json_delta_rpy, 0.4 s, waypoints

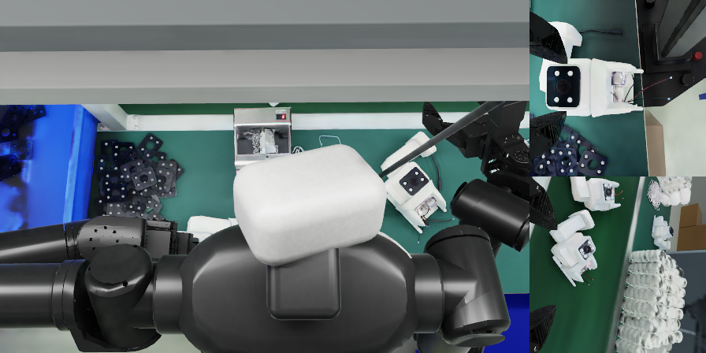R 378 -333 239, 78 22 -58, 28 -96 0, 92. L 72 216 120, 0 -4 -100, 9 100 -4, 61. Camera 43 42 1270, 16 0 -99, -1 -100 0

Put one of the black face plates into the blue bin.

{"left": {"position": {"x": 0.4, "y": -0.8, "z": -0.1}, "grip": 0.48}}
